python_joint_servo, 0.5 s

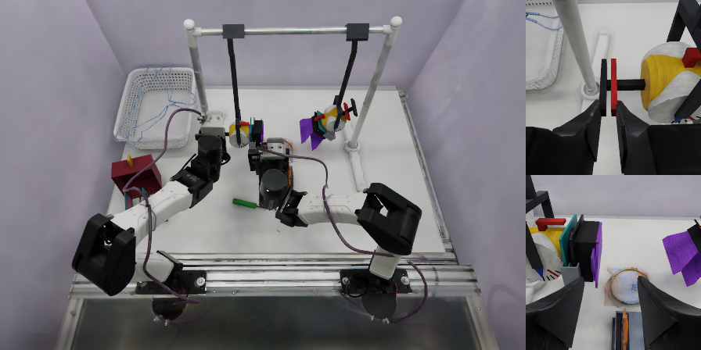R joints 62 101 56 50 62 -6, 337 15 216, 100 1 3, 1 -100 3, 57. L joints -31 74 45 12 -30 -9, 381 172 198, 96 1 -27, 1 -100 -1, 17. Camera -177 35 956, 50 0 -87, 0 -100 0
right.servo_j([1.080, 1.768, 0.970, 0.873, 1.075, -0.101])
right.gripper.move(0.057)
left.servo_j([-0.543, 1.299, 0.782, 0.205, -0.526, -0.149])
left.gripper.move(0.017)

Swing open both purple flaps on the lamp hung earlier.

right.servo_j([1.079, 1.767, 0.974, 0.903, 1.076, -0.089])
right.gripper.move(0.056)
left.gripper.move(0.000)
